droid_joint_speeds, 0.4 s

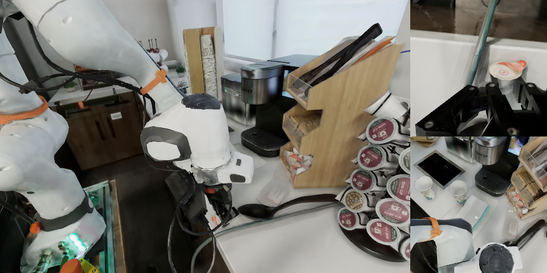R joints -13 0 -17 -151 8 156 -42, 383 -224 18, 9 1 -100, -6 100 0, 22. Camera 225 -552 477, 33 81 -49, 90 -42 -9

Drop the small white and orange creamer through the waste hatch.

[0.04, 0.01, -0.03, 0.01, 0.00, 0.00, 0.00, 0.94]
